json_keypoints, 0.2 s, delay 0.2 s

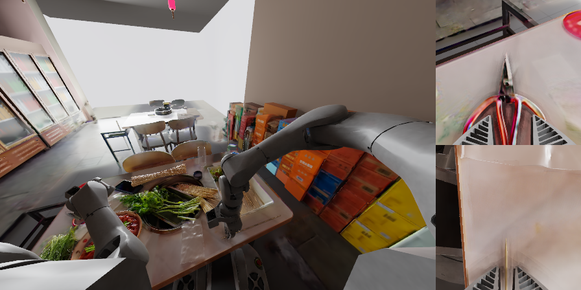R 151 -33 19, 0 -1 -100, 96 29 0, 13. L 261 710 30, 15 68 -72, 98 -21 1, 37. Base. Camera -120 26 664, 86 -3 -51, -3 -100 0
{"right": {"points": [150.7, -31.9, 139.2, 135.2, -37.5, 19.2, 166.7, -28.0, 19.2]}, "left": {"points": [242.9, 627.9, 115.9, 288.8, 703.7, 30.0, 232.9, 715.5, 29.5]}, "base": [0.0, 0.0, 0.000]}

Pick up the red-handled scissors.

{"right": {"points": [151.4, -33.1, 136.2, 135.2, -39.0, 16.2, 168.3, -29.2, 16.2]}, "left": {"points": [242.4, 633.1, 107.4, 287.8, 709.3, 21.7, 231.9, 721.1, 21.6]}, "base": [0.0, 0.1, 0.001]}
